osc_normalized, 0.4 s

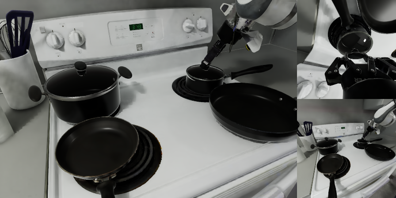R 692 49 110, 41 23 -88, -49 87 1, 64. Camera 201 574 390, 74 -41 -54, -49 -87 -2

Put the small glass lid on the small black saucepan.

[-0.004, -0.001, 0.001, -0.005, 0.002, 0.001, 0.47]
